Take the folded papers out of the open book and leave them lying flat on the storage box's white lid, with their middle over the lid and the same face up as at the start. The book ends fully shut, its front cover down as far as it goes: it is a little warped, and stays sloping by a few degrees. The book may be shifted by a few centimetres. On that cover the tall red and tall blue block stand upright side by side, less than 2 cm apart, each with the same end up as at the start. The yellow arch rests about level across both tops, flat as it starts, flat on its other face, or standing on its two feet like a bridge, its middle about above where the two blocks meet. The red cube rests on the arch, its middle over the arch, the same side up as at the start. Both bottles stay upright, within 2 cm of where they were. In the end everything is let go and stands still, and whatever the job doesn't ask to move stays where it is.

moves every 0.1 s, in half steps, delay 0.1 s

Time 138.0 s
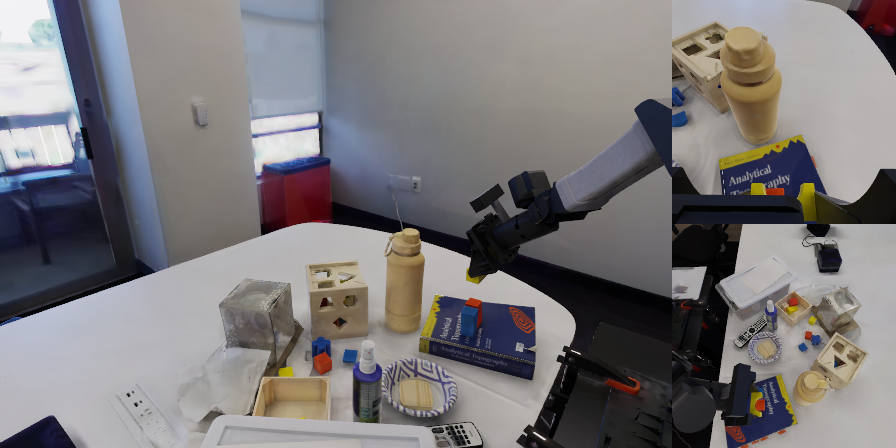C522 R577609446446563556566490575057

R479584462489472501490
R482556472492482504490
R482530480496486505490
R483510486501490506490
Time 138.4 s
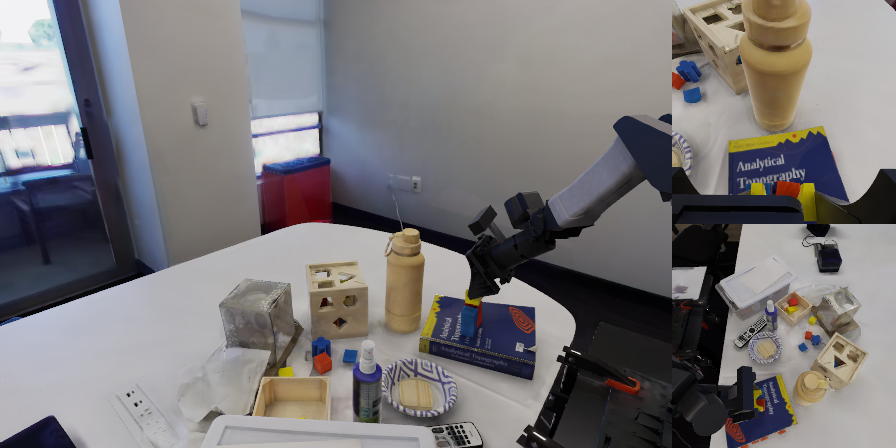C522 R576620443441566546557493582057

R484504487501492506490
R486504486499494504490
R487506484497494503490
R488508483497494503490
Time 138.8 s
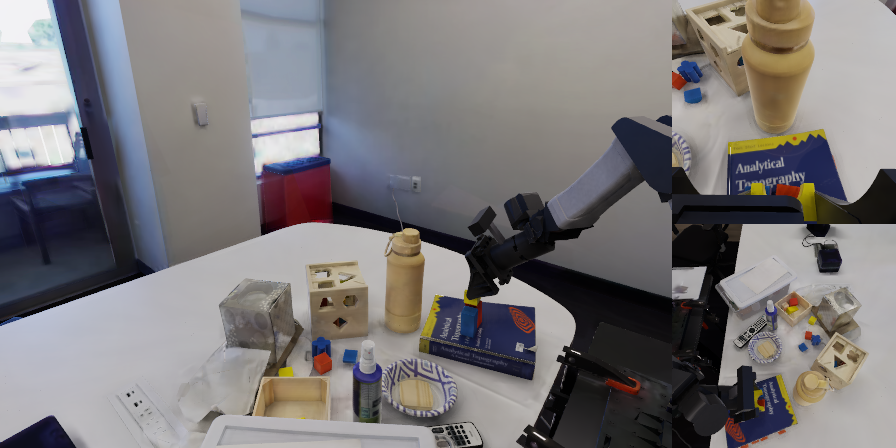C522 R575620443440565547556492583057

R488508483497494503490
R491506485497496503490
R495502491
R495498496
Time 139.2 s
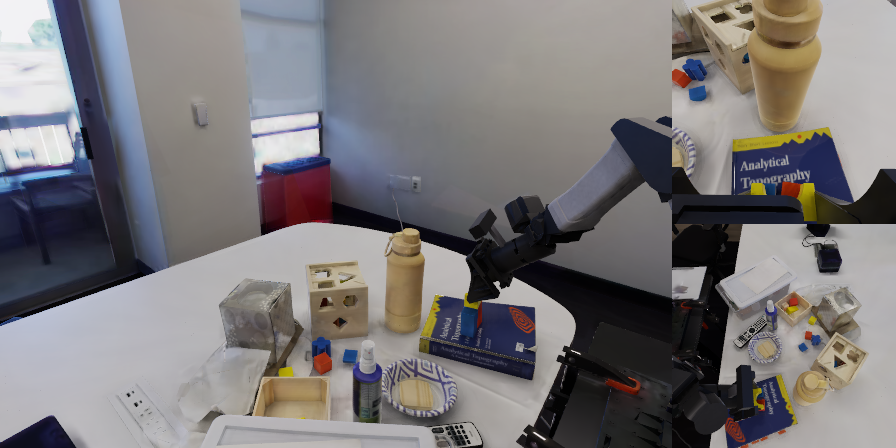C522 R575621441439565545555494584057

R496496499
R497496500
R499496502
hold
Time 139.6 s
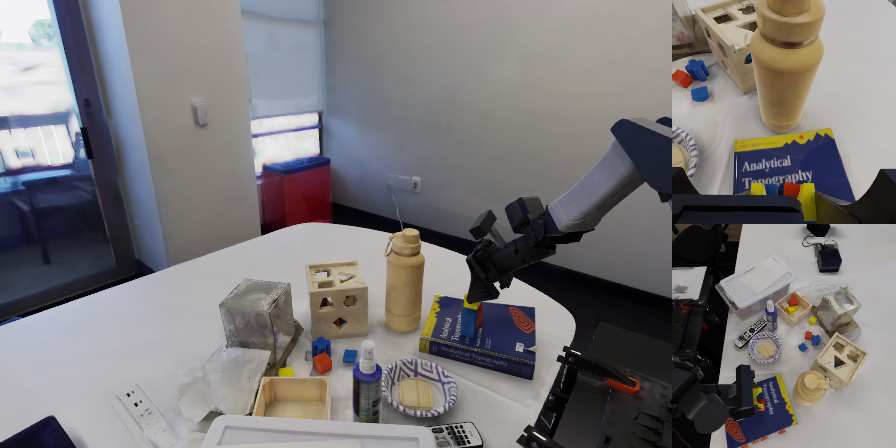C522 R575622441438565545554494584057

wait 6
R496508499498498499490
R493516496
R494522498
R496526499
R501528498
R503526497
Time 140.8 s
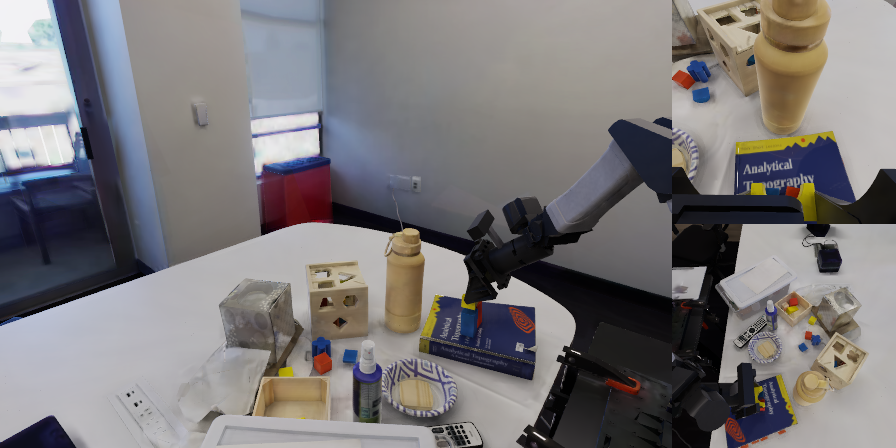C522 R573622441437564544553493584057

R503522497
R503520497
R503520497
R503520497
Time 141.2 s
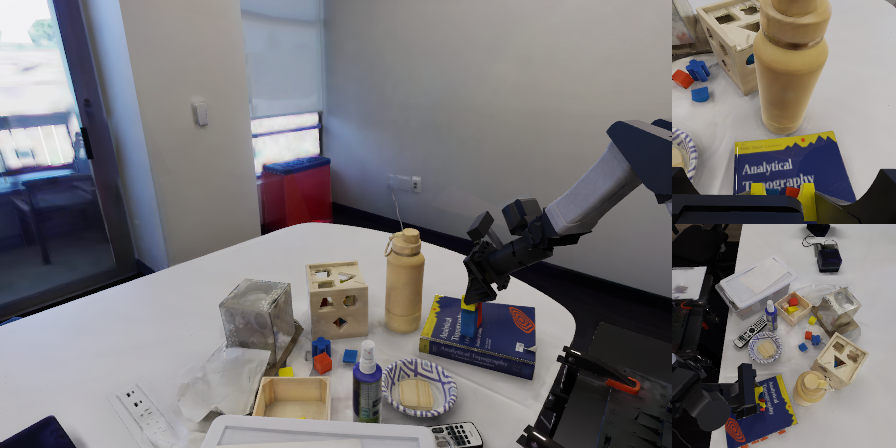C522 R573622441437564545553493584057

R504518495
R503512497
R503504500
R501504498
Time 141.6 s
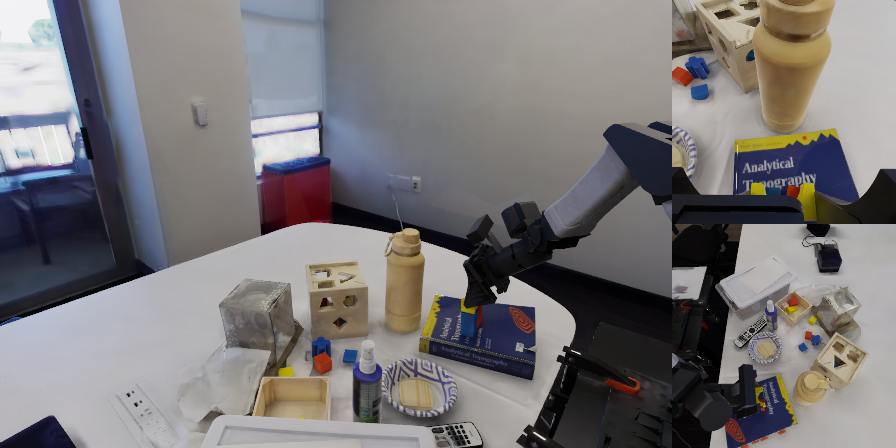C522 R573624441437564544553494584057

R503504497
R501504498
R501504498
R501504498
R503504497
R501504498
R501504498
R503504497
R501504498
R501504498
R501504498
R501504498
R501504498
R501504498
R501504498
R501502498500500497518
R501502498500500497518
R501500498498500499515
R499490502
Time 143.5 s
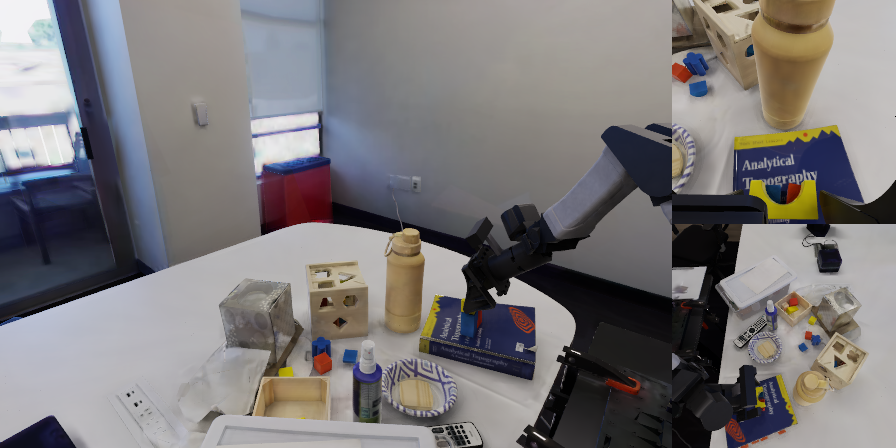C522 R574626440439566543553495584075

R498476506
R496470507506498502500
R496452507506498502500
R497434510506500502500
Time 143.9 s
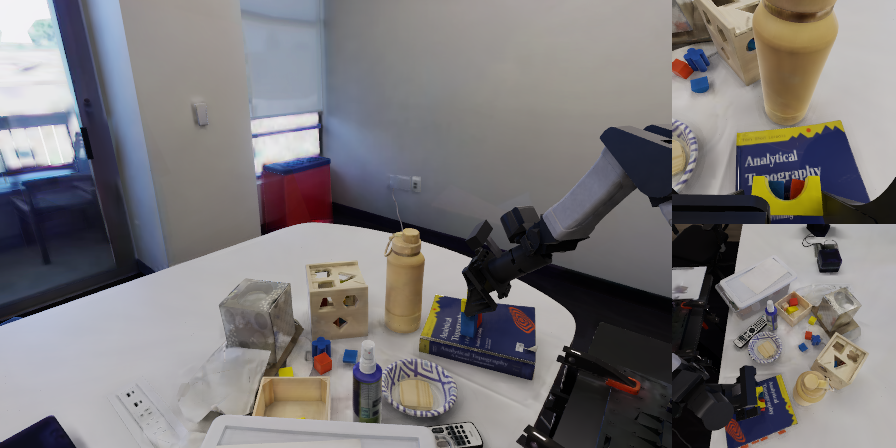C522 R574627439439567542553496584074

R487406510509500502500
R480378515510500503500
R444390511513504503500
R417418504510506503500
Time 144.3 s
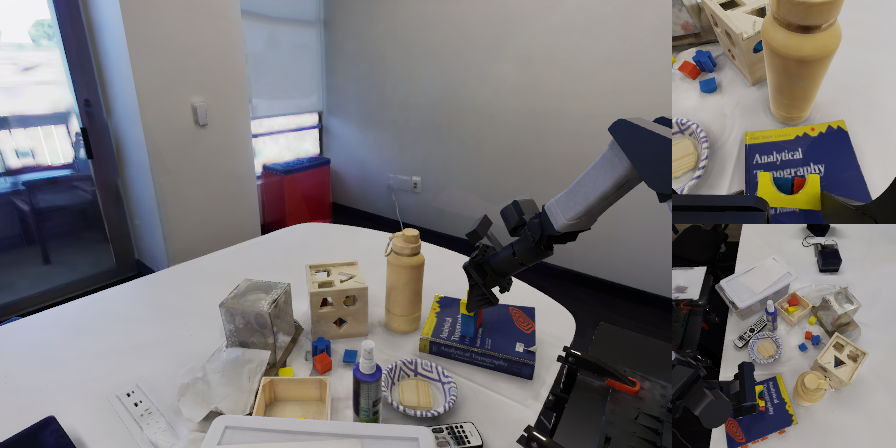C522 R573622438440569540553497585074

R379460487506512502494
R358486477502516504494
R350498481502522504500
R352514485502526504500
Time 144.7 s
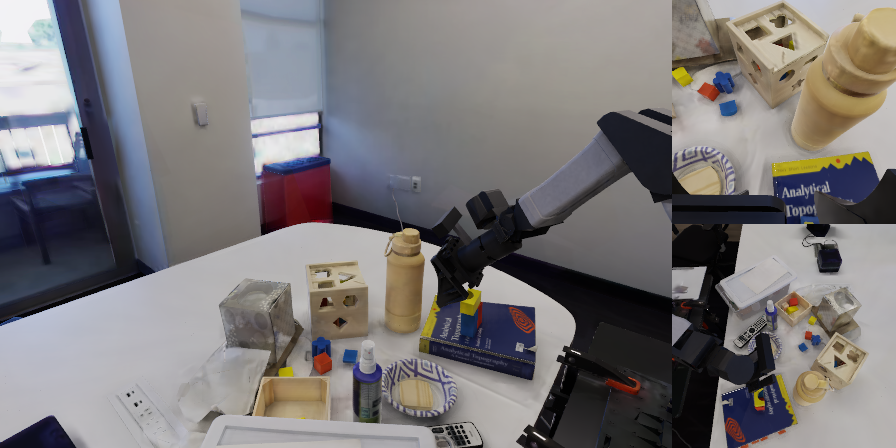C522 R553618432441569540552495585067

R358530490500532503495
R361534493497536503495
R362536496499538504494
R365536498499540504500
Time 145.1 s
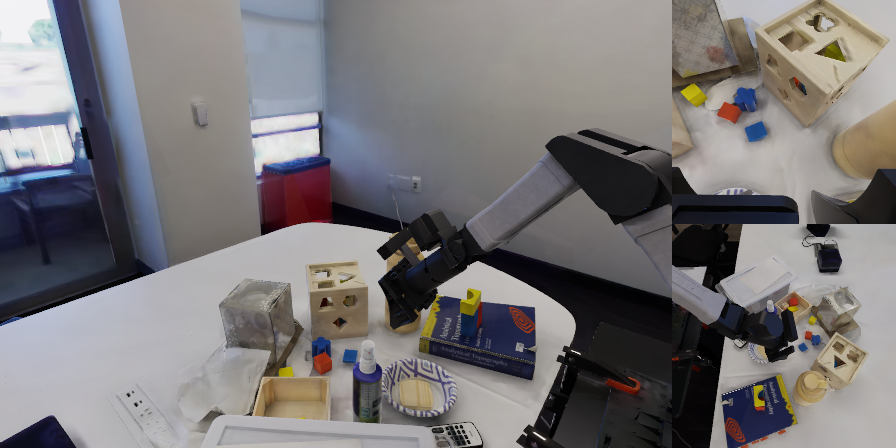C522 R528626425446573543559496581060

R379540497498538506500
R393544492495536503500
R414542492493534502500
R427538492493532499500
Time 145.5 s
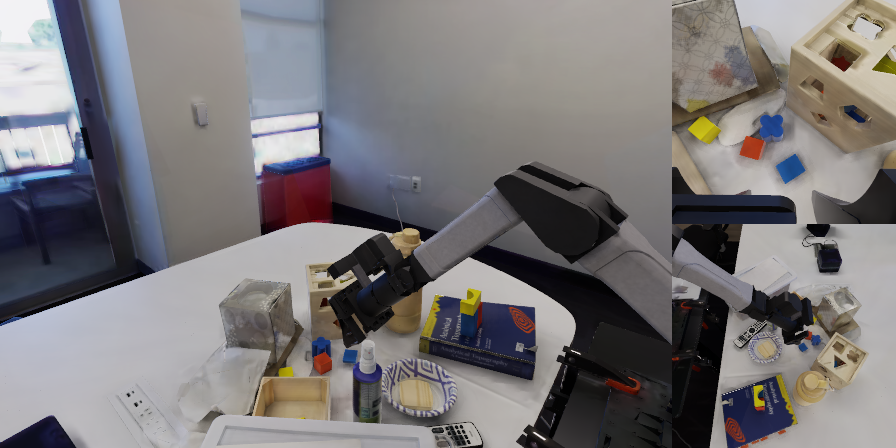C522 R506635422451573548568497573060

R443528494494528501500
R451522494494524501500
R468514498494518501495
R477508499496514502495
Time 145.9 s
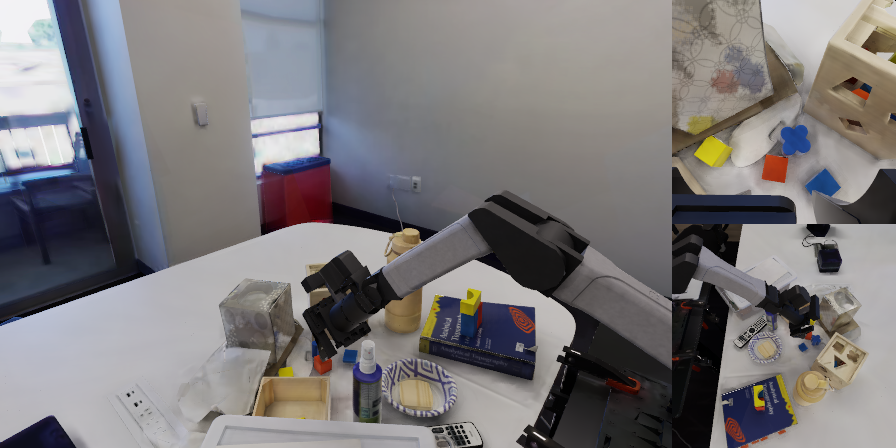C522 R495641419457574551575497566059

R490502502496510502500
R493498505497508503500
R495494506499506504500
R492492506499504504500
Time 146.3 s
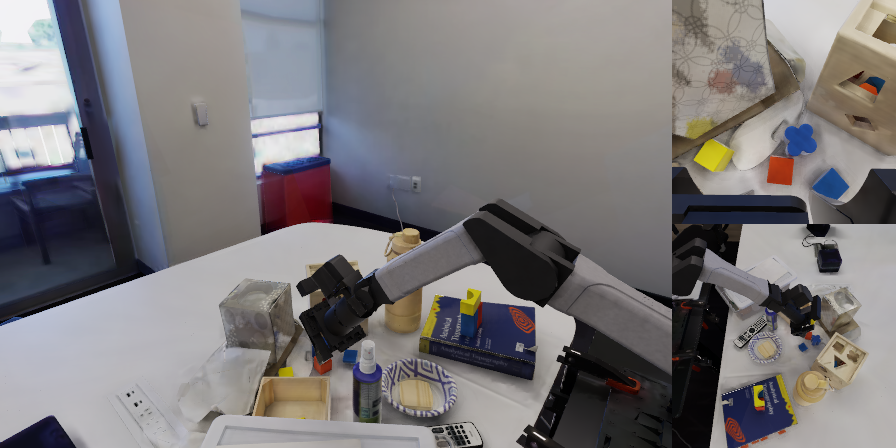C522 R494643419460576552577497563054

R492492506499504504500
R492492506
R492492506
R496496505
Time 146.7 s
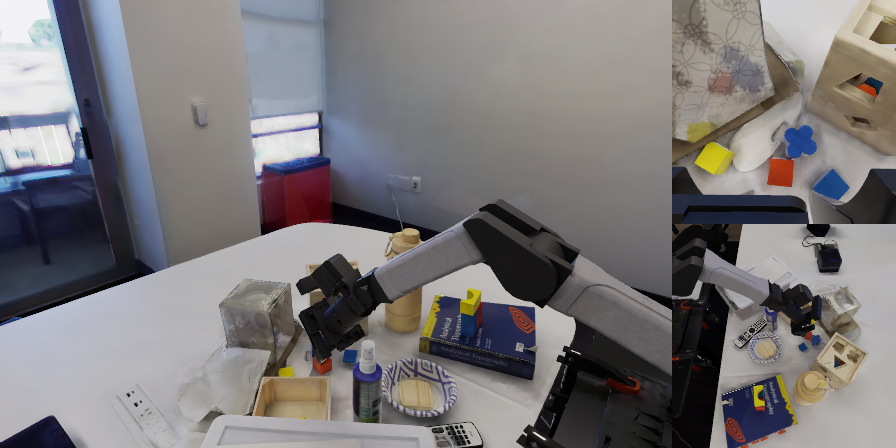C522 R494643419460575552578498562054

hold
hold
hold
hold
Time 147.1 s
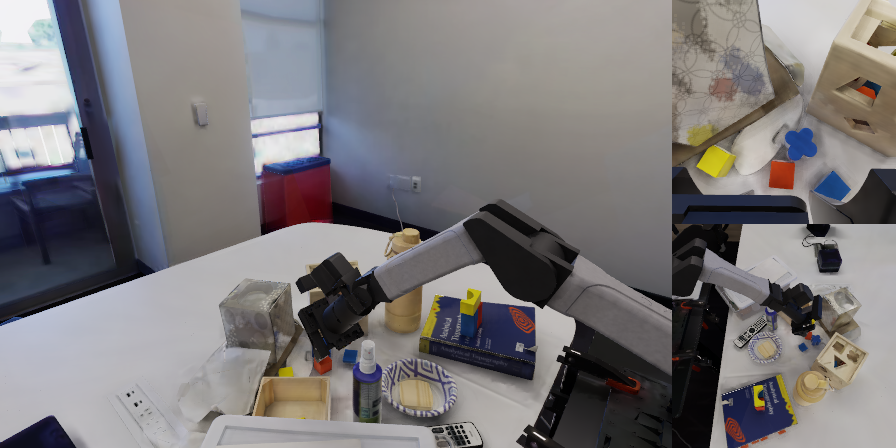C522 R493642419460575552579499562054

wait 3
R498480499
R498462499
R515436504502498501500
R527408511
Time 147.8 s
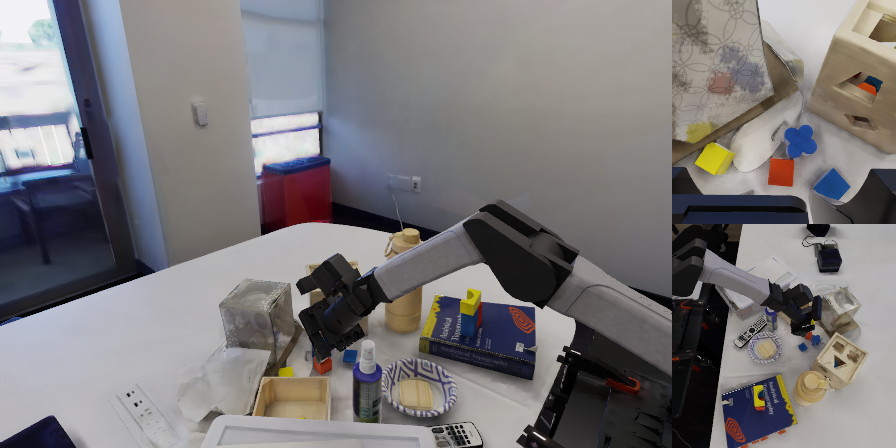C522 R494643419461576551579499562054

R565392522505490507505
R596382537510486510505
R627382557511482514506
R633390567516480518500
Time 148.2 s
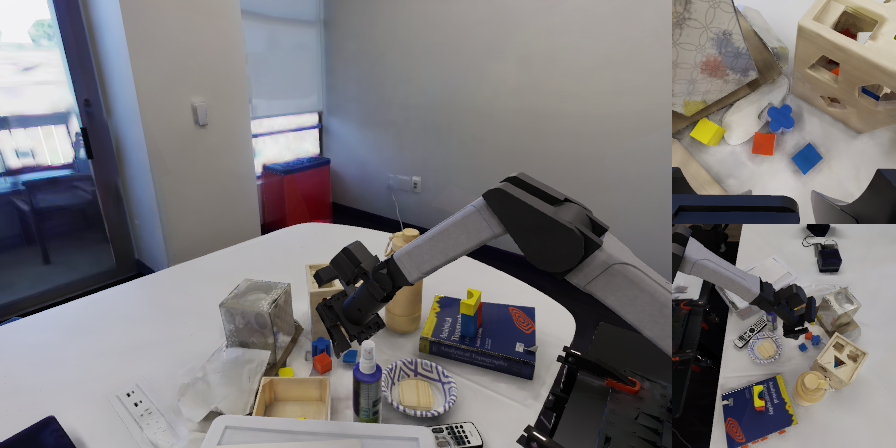C522 R508636418462579548577498564059

R632396563518474520506
R626400551519470518500
R621398545519466518506
R622398543520464516500
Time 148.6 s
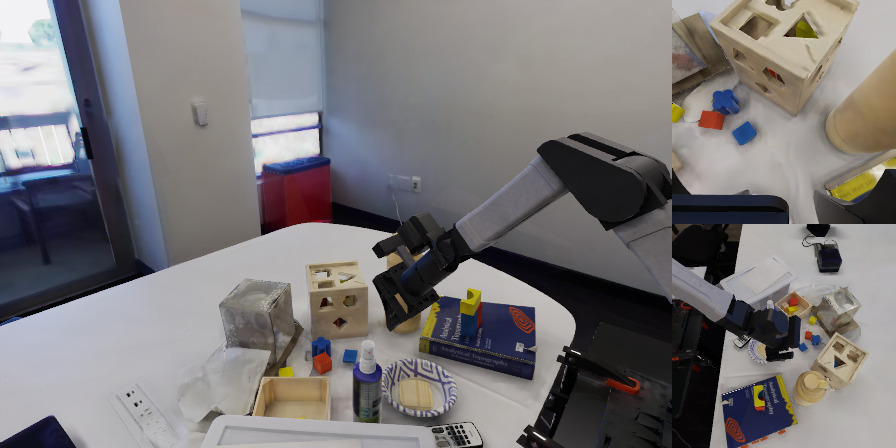C522 R535627427457577547574501567064

R624400541519464515505
R626406538518464512500
R616418525515466510505
R608430510511466509500
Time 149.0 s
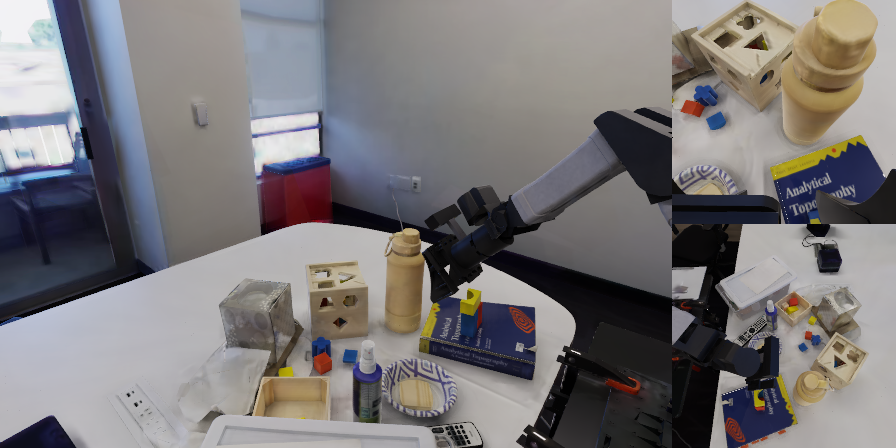C522 R558615436449572547568501573069

R587452498508468506500
R570466493506472505500
R536486491506476505500
R511500493509480505500
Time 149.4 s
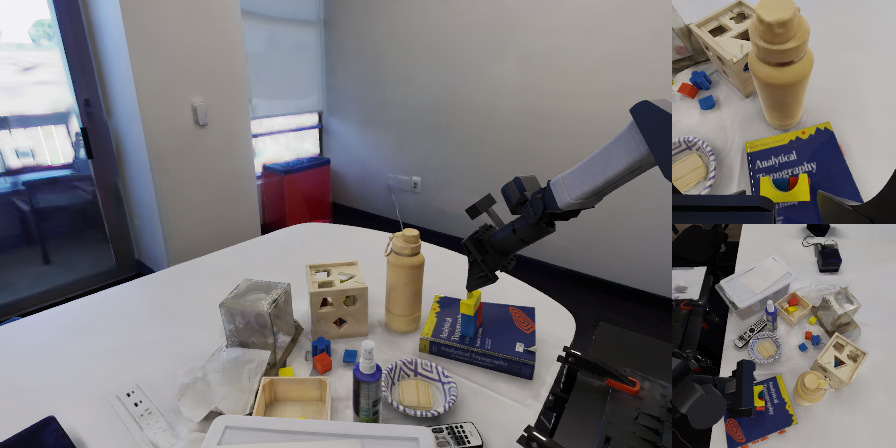C522 R575612438443570543562501579071

R495504496509484505500
R491512495507488504500
R492512494505492504500
R494512492503494503500
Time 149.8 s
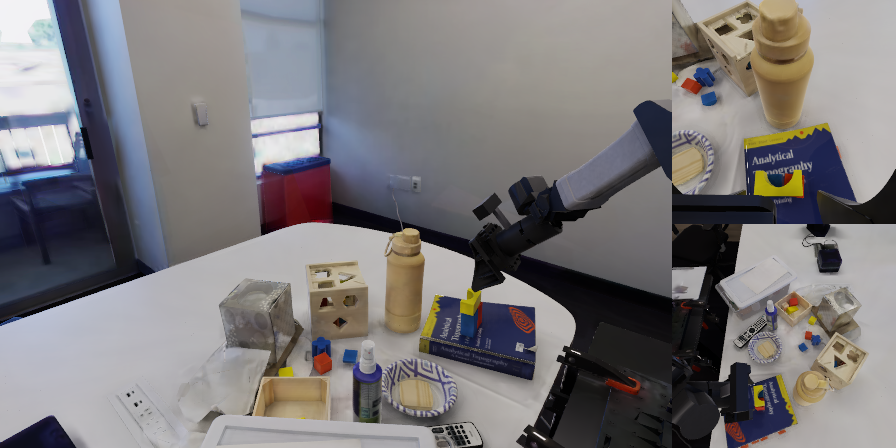C522 R577613439441569542558500582071

R495506493503494503500
R495502496503494503500
R497502495503494503500
R495502493503494503500
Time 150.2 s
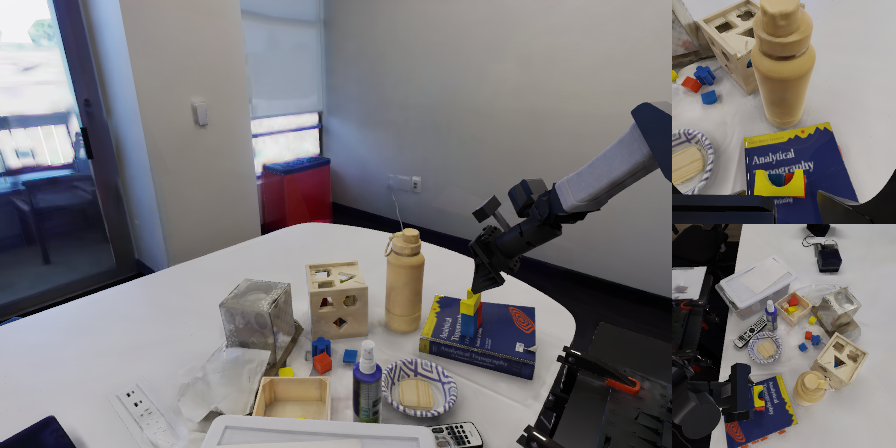C522 R576613439440569542557500582071

R497502495
R497500495
R497496500
R499494502
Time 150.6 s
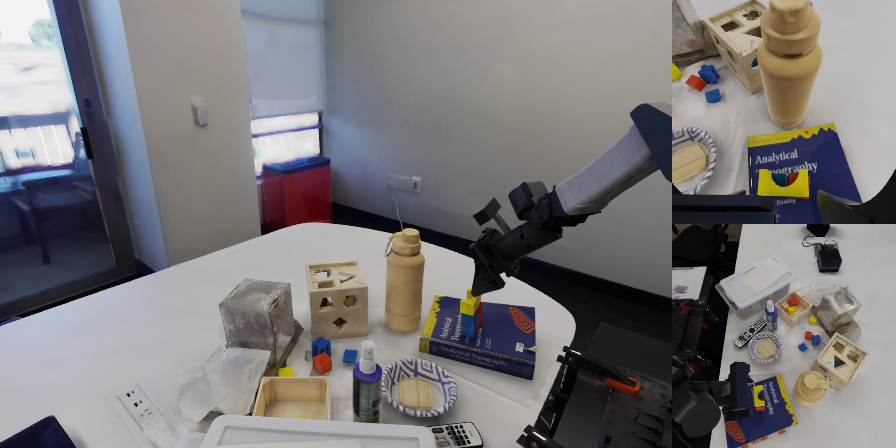C522 R576614438439568540556500583071

R502496501
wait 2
R497504500
R496510502
R495518503
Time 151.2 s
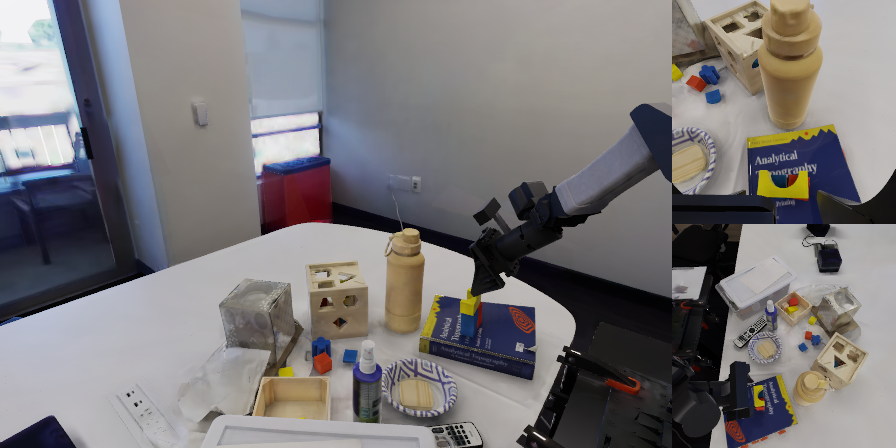C522 R576614438438567541555500583071

R495524506
R493532505
R493536502
R490534502
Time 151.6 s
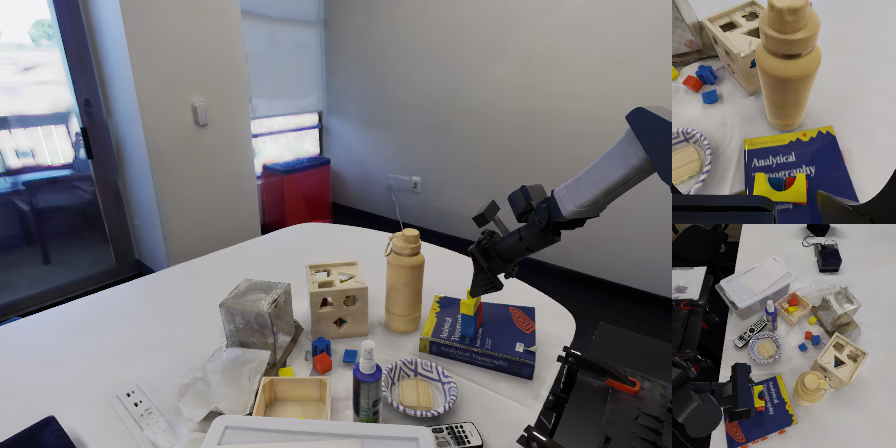C522 R576616439438567541555499583071

R489530504
R488528506
R489528507
R489526507
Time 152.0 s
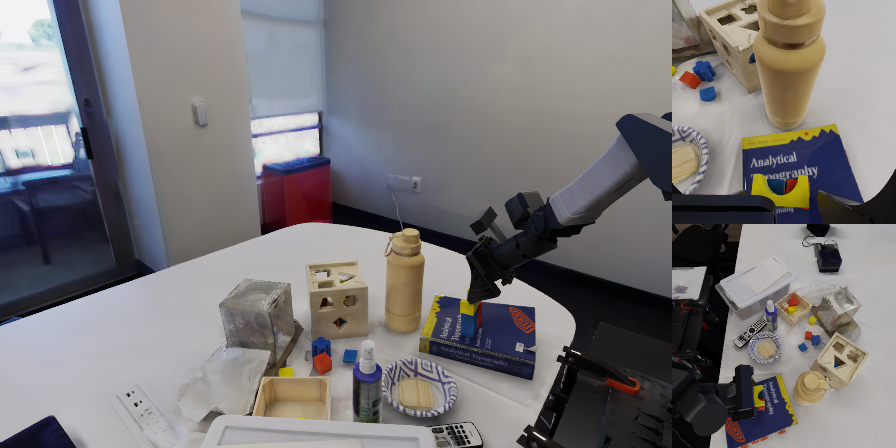C522 R575620439438567541555499584071

R492522506
R492514506
R494508508
R495506506
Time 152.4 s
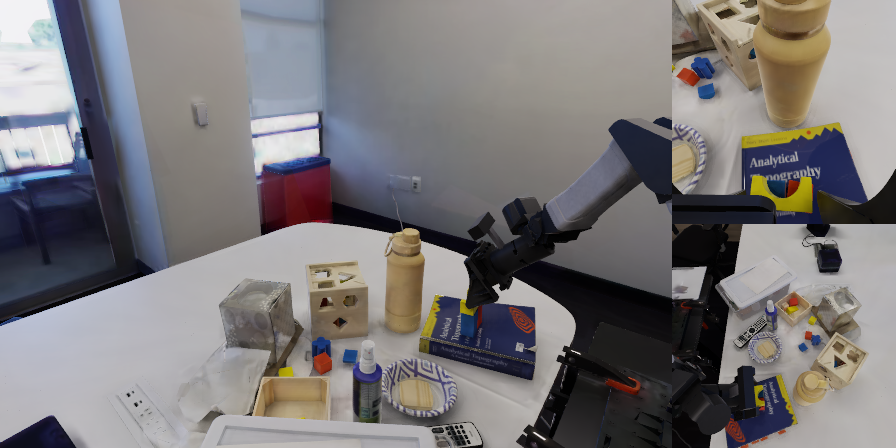C522 R574623439438567541554499584071

R493506505
R495508503
R495508503
R496506505
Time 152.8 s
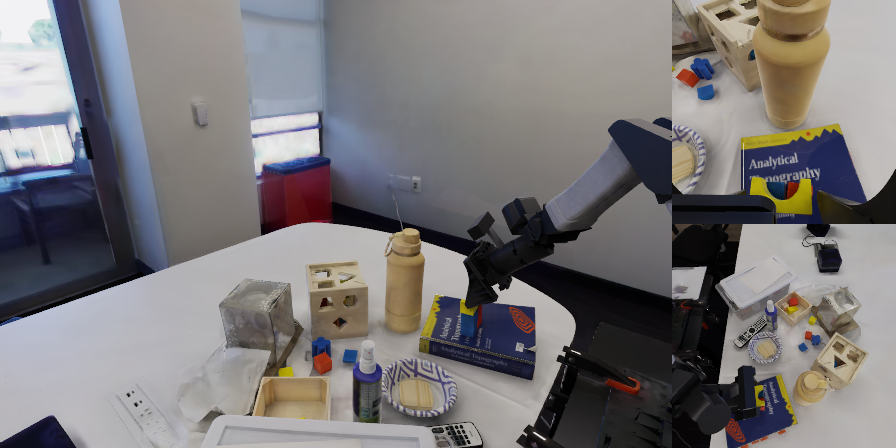C522 R574623439438567541554500584071

R499502507
R501496508
R502494507
R503498503
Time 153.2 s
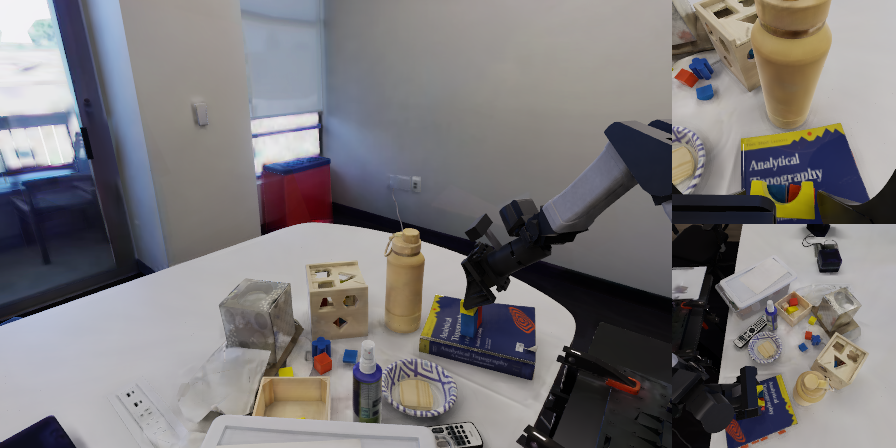C522 R573624440438567541555500583071

hold
hold
R500498500500500500478
R501498498500500500478
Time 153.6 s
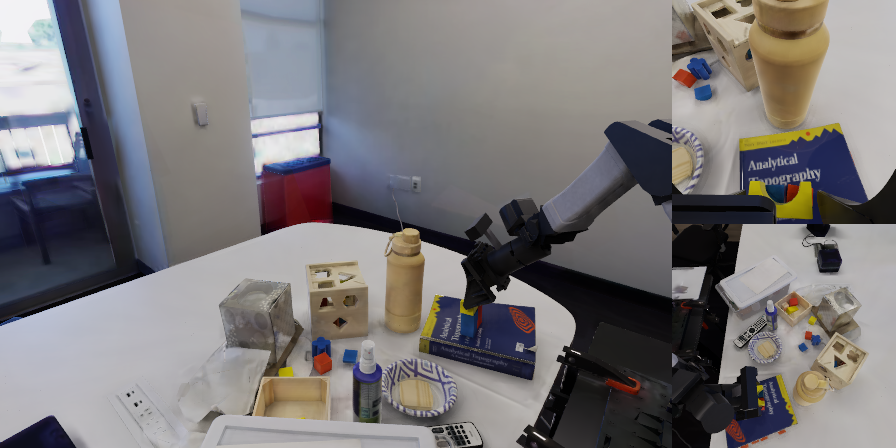C522 R573624440439567541555500583066

R500498500500500500488
R500498500500500500492
R500498500500500500492
R501498498500500500492
R502496501
R502492501
R502488501
R503484503
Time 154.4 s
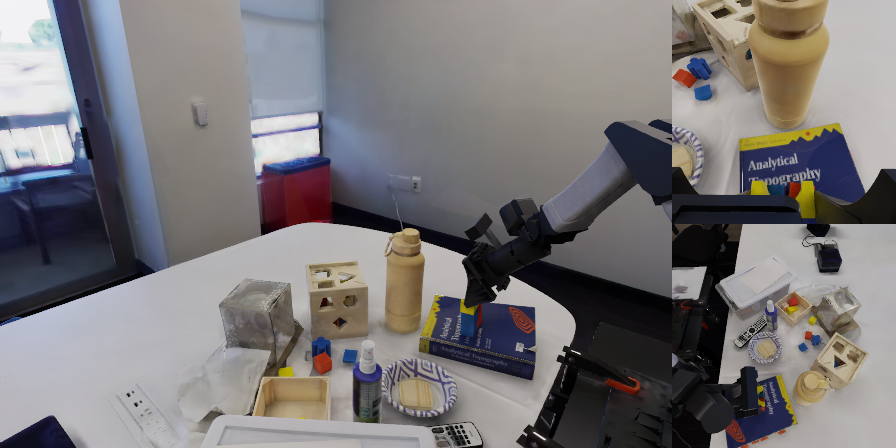C522 R573624440439568541555500583058

R503482503
R503482505
R503482505
R503484505
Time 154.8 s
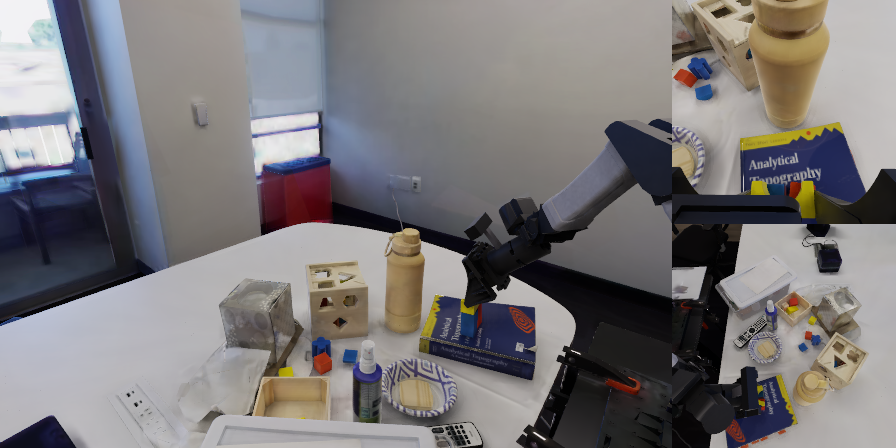C522 R573623440439568540555501583058

R505484504
R505486504
R502486504
R499484504
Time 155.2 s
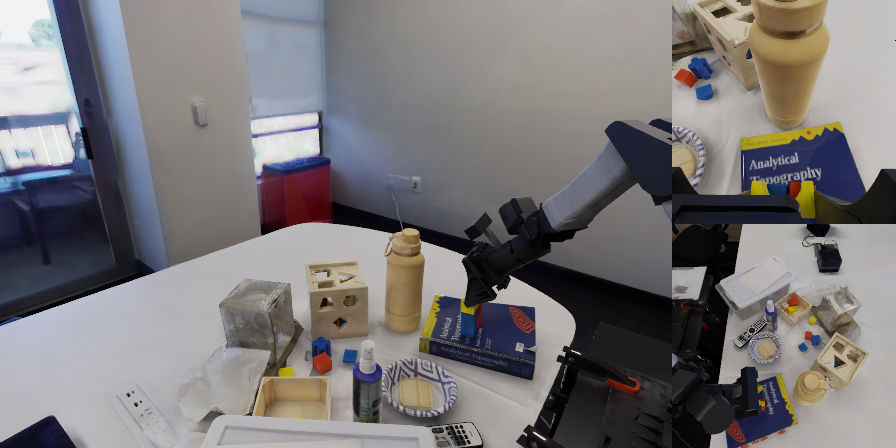C522 R573623440439568540555501583058

R499484504
R499486504
R499488504
R497492503
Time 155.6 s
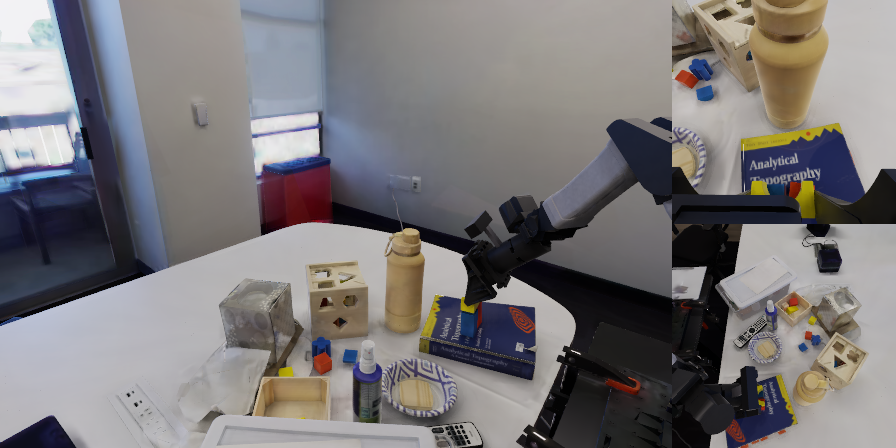C522 R573622440439568540555501583058

hold
hold
hold
R502502504504500498490
R503502505
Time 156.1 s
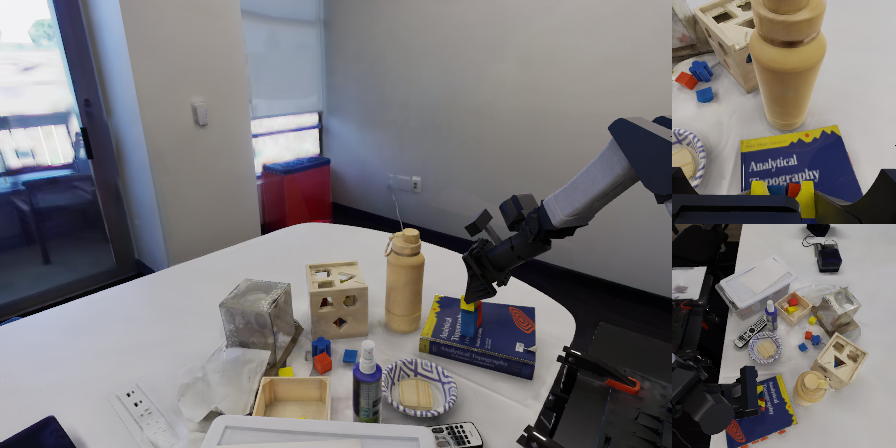C522 R573621440439568541555500583058

R503506505
R505510507
R503512505
R502516504
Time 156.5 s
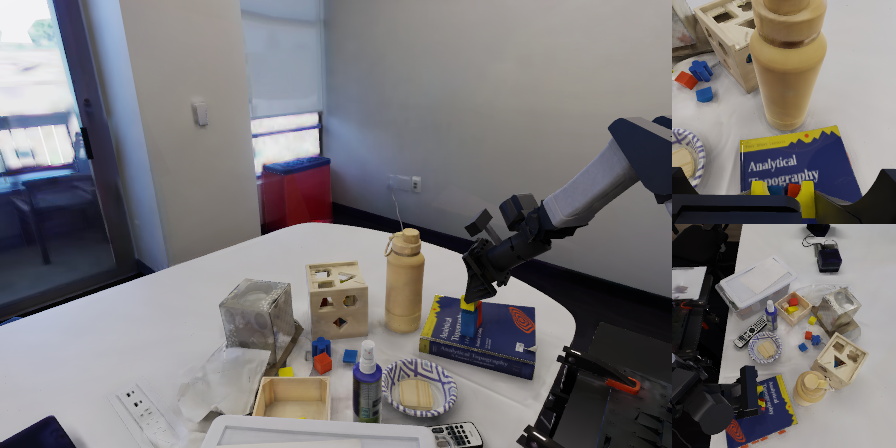C522 R573621441439568541555499583058

R502518504
R503520503
R503522500
R504522498
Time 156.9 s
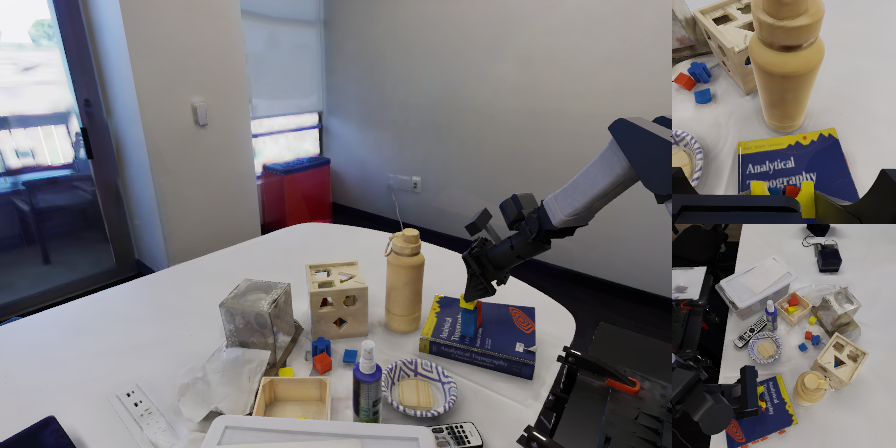C522 R573621441438567542555498583058

R504522498
R504524498
R504524498
R504524495
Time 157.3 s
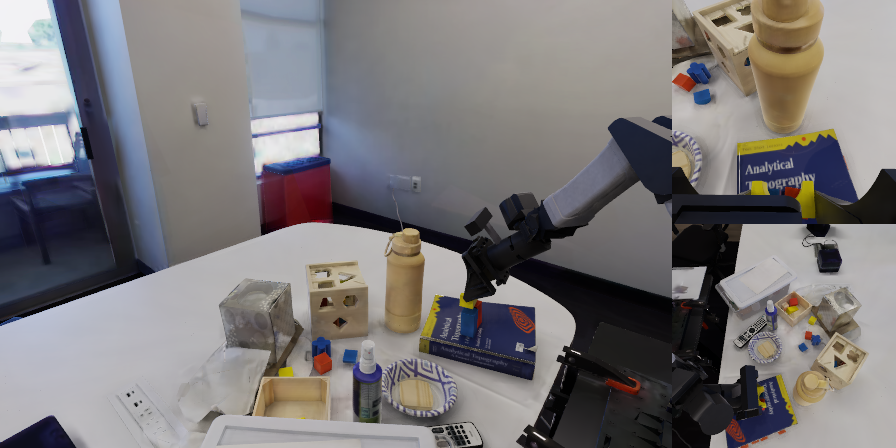C522 R573621442438566542555498584058

R505524494
R505526491
R506524489
R505516491
